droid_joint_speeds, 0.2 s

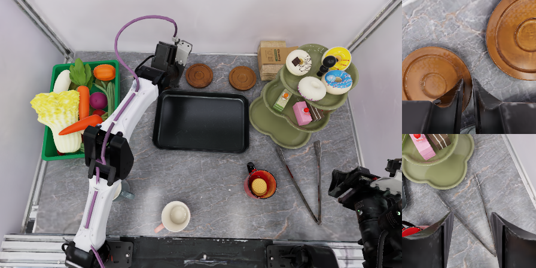R joints -7 35 47 -41 11 6, 221 -359 234, 82 -29 -49, -33 -94 0, 51. L joints -18 155 140 -33 -2 9, 618 111 27, 64 -17 -74, -40 -91 -13, 12. Camera 150 2 766, 31 0 -95, 2 -100 0

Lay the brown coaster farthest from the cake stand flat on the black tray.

[0.00, 0.00, 0.00, 0.00, 0.00, 0.00, 0.46, 0.00, -0.14, -0.12, -0.11, 0.05, 0.01, 1.00]
